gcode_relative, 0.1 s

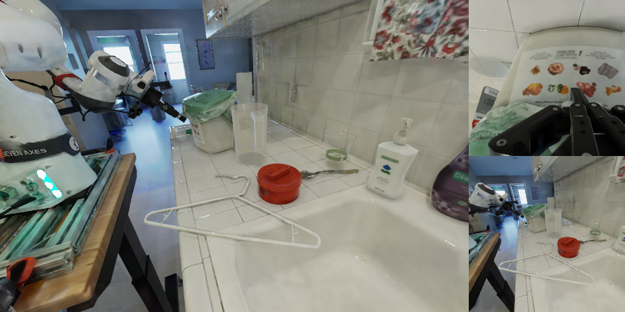R 349 252 148, 70 -8 -71, 0 99 -11, 0. Camera 295 -559 348, 28 85 -45, 93 -35 -8

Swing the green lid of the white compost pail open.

G91 G1 X-1.3 Y0.9 Z9.2 A0.1 B-0.2 C0.3 S0.0
